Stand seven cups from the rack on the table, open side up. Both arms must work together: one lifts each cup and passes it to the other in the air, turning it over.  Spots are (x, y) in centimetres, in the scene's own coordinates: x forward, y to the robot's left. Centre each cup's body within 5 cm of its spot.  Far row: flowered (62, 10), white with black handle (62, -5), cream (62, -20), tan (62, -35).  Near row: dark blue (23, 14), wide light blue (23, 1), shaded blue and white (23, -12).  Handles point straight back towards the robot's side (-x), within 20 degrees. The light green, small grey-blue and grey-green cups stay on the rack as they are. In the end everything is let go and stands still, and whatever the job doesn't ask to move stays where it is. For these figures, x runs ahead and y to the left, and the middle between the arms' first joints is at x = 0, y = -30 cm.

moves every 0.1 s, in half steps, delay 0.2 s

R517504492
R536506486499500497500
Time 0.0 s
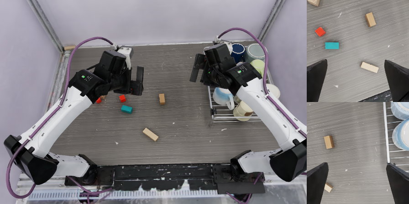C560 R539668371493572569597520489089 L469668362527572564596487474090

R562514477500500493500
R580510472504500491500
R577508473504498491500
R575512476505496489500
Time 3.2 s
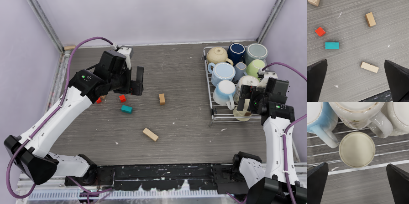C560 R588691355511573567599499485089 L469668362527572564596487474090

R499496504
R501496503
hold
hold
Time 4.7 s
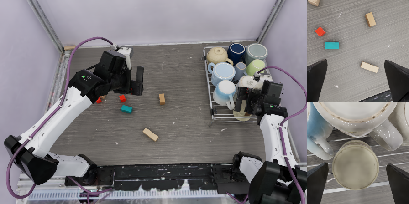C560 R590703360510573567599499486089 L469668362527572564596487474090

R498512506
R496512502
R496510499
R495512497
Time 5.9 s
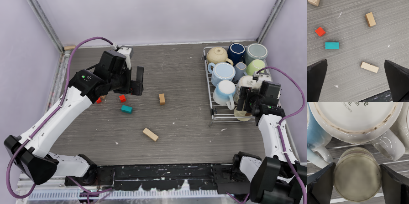C560 R590704362511571570599499486066 L469668362527572564596487474090

R502436494 L508500517492500483477
R504408498 L512498525490500476500
R507392505 L519494525491502474500
R505390496 L525488527493502471500
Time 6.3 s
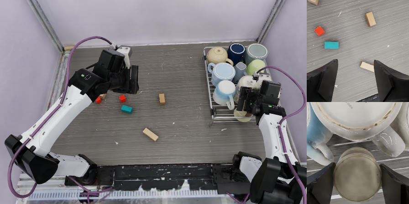C560 R589700362510572569599499486066 L468669364528573562596483476057

R502394489501500503490 L530478527494504469500
R502392487 L530472530495502468500
R491392477504502512490 L530468535496502466500
R479396466506502519490 L530466535498502464500
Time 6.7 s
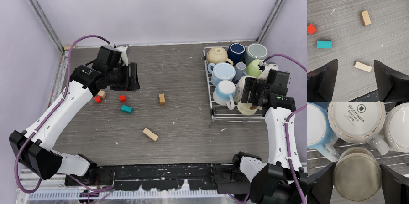C560 R590685362510572569599499486066 L470672366535575556594473478057

R470406458508504524490 L528464534498502464500
R455408452512504532490 L527462535498504464500
R443406452516504537490 L528462536498504464500
R444410454517504538490 L527462535496504466500
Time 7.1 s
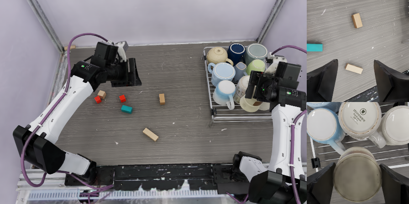C560 R587674358506571570599507485066 L472672370543573553590460482057

R434414458519504540490 L528464534496504466500
R425418461520504542490 L528462534498504464500
R424424465519504540490 L525462531498504467500
R414424473520504542490 L524460533499504466500
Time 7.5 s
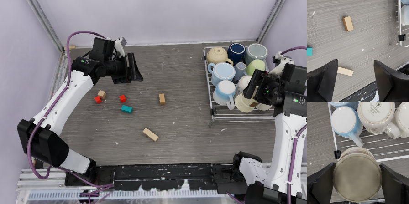C560 R580664352498567574595524482066 L474671374551571549585449485057

R407426480521504543490 L524458536498504464500
R411432488521506541490 L522458535499504466500
R416438499522510542490 L522460535496504466500
R422446515524516543490 L524460533498504464500
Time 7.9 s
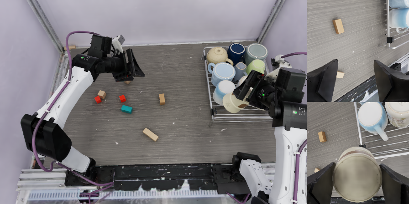C560 R566658348484561577590542486066 L475671378559567546578438489057

R433452527523520540490 L522458532498504467500
R435464543522522542490 L519458532498504467500
R439466558523526545490 L521456534499504466500
R443464563526524544490 L519456532499506466500
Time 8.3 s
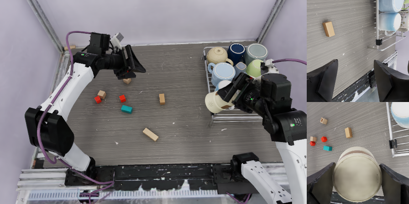C560 R552656346473554580582557489066 L477671382566562543570429494057

R443464570529524546490 L517458531499506466500
R441460576532522549490 L516458533498506467500
R442460574531520547490 L517456531498504467500
R441460579532518549490 L517456531498504467500
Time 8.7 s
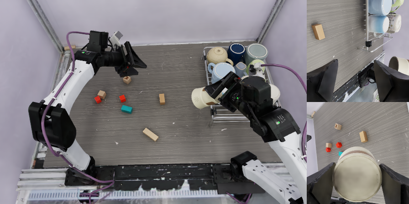C560 R542660353471546584571569487066 L479670386573556540561421499057

R441454583534518553490 L517456531499504466500
R446452579536516551490 L514456529498506467500
R444450578536514554490 L513458531498506467500
R443446580538514555490 L513458531498506467500
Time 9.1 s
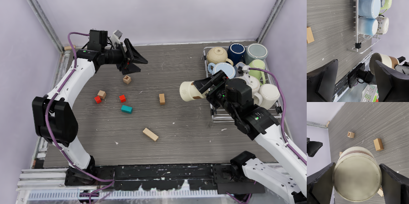C560 R533667362469538587559579486066 L481669390578549539551414504057

R448438576539512553490 L514456529500506468500
R447438578539512556490 L513454531499506466500
R449436579541512557490 L511454530499504466500
R453432572539510556490 L510456528500504468500
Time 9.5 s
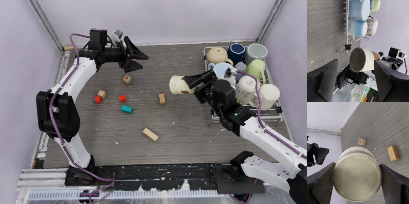C560 R525673372468529590546588488066 L483669394583541537541409509057

R454430568539510553490 L509460526499506470500
R459420559539510553490 L510466521499506473500
R462418552537508549490 L508470517498506474500
R470420545534508545490 L506470516500506478500
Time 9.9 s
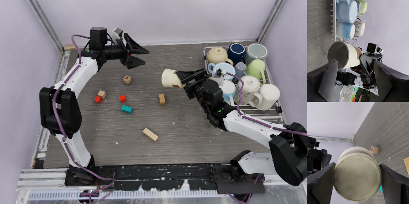C560 R517677382468518593531595493066 L484666398587532536530405513057

R480416537532508539490 L503472509501506481500
R481412531530506535490 L502478508501506484500
R482410526527506531490 L501480506502506487500
R482410526527504528490 L499484504502504487500
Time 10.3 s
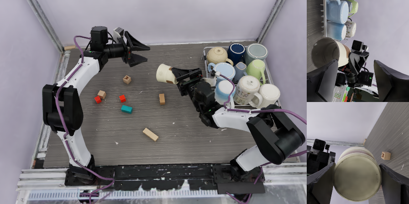C560 R513680387469510595521598496066 L486664400590526536522404515057

R481412528525504527490 L499486504501504488500
R481414528524504526490 L498490503501504491500
R482416526524504526490 L499494502501506491500
R483416522523504523490 L499496502500506493500
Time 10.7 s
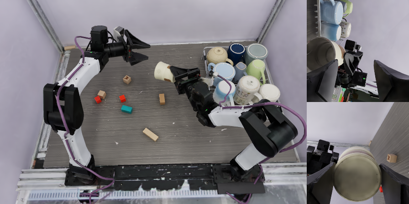C560 R511679389470506595516599499066 L486663401590523536518403515057

R488418518521502522490 L498496499500506493500
R493418514521502519490 L497496498502506494500
R495418514521502519490 L497494498503506495500
R495420514519502518490 L495496497502504497500
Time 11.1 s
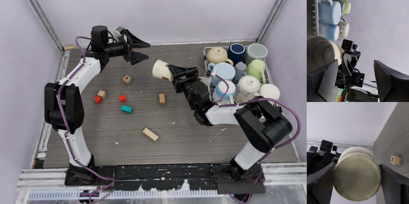C560 R510679390470504595514599500066 L487663402591521536516403516057

R495422514519502518490 L497500498
R497432512516502516490
R500454507512502511490
R502480501505502503490
